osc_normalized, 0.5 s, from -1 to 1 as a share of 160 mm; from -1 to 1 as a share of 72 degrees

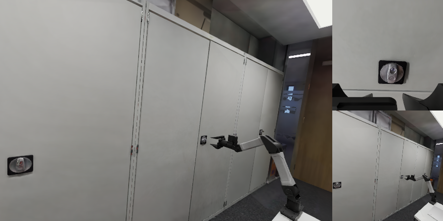R 619 29 258, 100 2 -3, -3 -7 -100, 62. Camera -200 1147 619, 82 -56 -8, -56 -82 10

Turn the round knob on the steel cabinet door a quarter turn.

[0.023, 0.003, 0.002, 0.017, -0.003, -0.008, -0.68]
